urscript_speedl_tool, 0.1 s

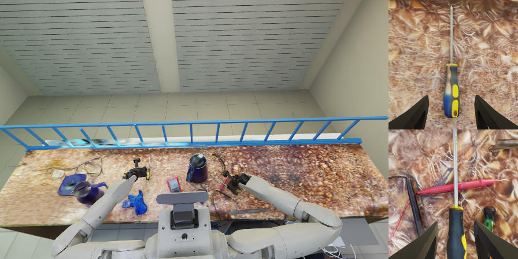R 243 1276 508, -28 93 24, 64 0 77, 38. L -406 1233 606, 8 78 62, 99 -13 4, 49. Camera 1352, -1 78 63, 100 2 0

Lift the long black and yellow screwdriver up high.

speedl(in_tool([-0.020, 0.001, 0.063, -0.01, 0.03, -0.02]), a=5) # right
rq_move(142) # right
speedl(in_tool([0.000, 0.000, 0.000, 0.00, 0.00, 0.00]), a=5) # left
rq_move(112) # left
